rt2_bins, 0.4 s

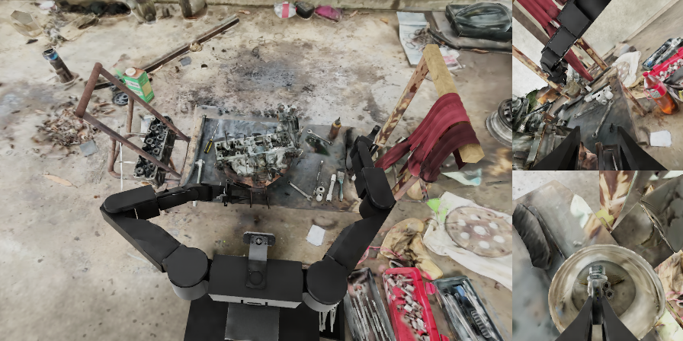R 680 -468 119, 48 -34 -81, -57 -82 1, 7. L 358 66 178, 8 -99 -8, -75 -1 -67, 33. Camera -180 -4 1205, 54 4 -84, 9 -100 1

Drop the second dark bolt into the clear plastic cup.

0 129 127 122 128 128 128 255 128 130 128 128 128 128 169
